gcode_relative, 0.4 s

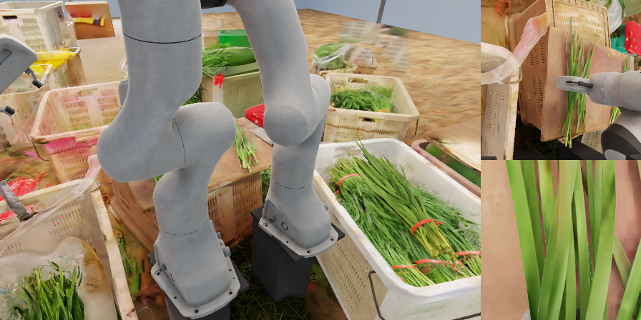R 423 131 46, 0 0 -100, -8 -100 0, 11. L 366 393 344, 5 -57 -82, 8 -82 57, 78. Camera -476 284 603, 72 -42 -55, -50 -86 0

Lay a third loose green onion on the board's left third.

T1 G91 G1 X0.8 Y0.8 Z-5.2 A0.0 B0.0 C0.0 S10.4
